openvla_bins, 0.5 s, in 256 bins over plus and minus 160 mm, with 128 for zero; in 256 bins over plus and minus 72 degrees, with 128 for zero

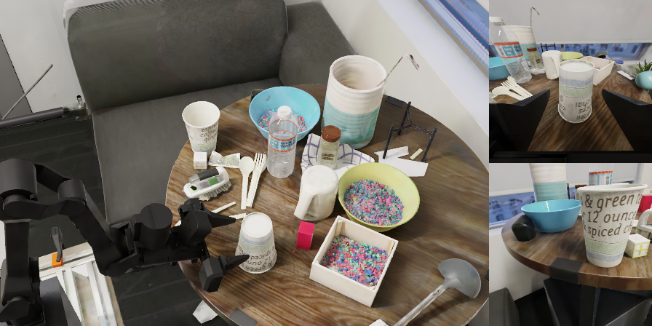R -16 151 1070, 92 -6 38, 30 72 -62, 86. Camera 989, 0 -66 -76

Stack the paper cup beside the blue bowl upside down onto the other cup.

92 57 138 128 121 119 254
